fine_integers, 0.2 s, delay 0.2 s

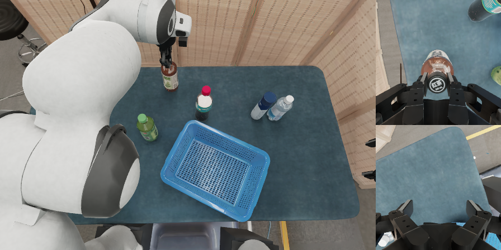R 336 -477 298, 0 0 -100, -95 30 0, 85. L 672 134 218, 0 -1 -100, -100 0 0, 28. Camera 178 14 850, 36 3 -93, 10 -100 1
33572,-47698,29802,18525,-25364,52,8484,67244,13355,21761,22195,-22131,175,2796

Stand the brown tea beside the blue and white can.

33571,-47700,29805,18519,-25356,29,8500,66185,7232,24311,22231,-22164,74,20
